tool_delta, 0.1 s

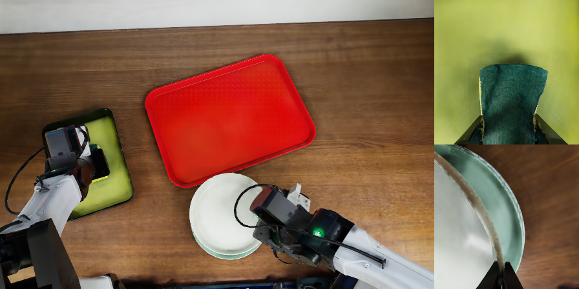R 104 809 112, -24 96 16, 85 28 -45, 3. L -318 850 287, -15 88 46, 94 -1 33, 35. Camera 889, 0 93 37, 100 0 0

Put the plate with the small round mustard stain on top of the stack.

R487504499509500511497 L498495511501501500494
